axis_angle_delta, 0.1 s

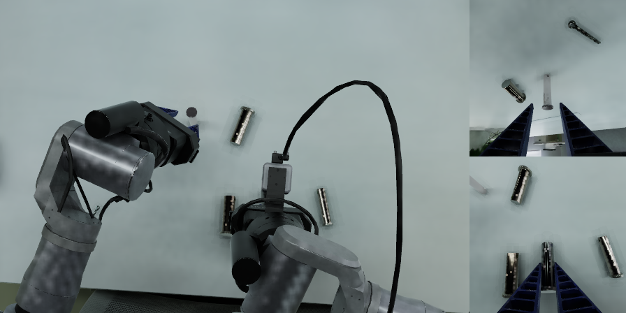R 337 -27 41, 52 6 -85, 0 -100 -8, 20. L 467 118 74, 43 -26 -87, 52 86 0, 40. Camera 141 14 1122, 25 2 -97, 6 -100 0

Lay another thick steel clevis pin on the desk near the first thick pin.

right position: -0.5 0.2 -1.4; rotation: 0.21 0.98 -0.06 0.3; gripper: 0.0
left rotation: 0.61 0.48 -0.63 0.1; gripper: 4.0
